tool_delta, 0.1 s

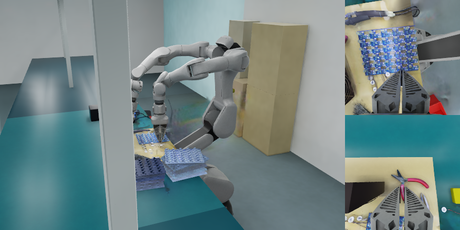R -312 787 1760, -24 97 -10, -34 1 94, 13. L -77 790 1712, 0 100 0, 99 0 15, 2. Camera 809, 0 34 94, 100 0 0

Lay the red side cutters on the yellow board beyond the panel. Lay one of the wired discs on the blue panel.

R499502502499500500515 L500500500500500500515
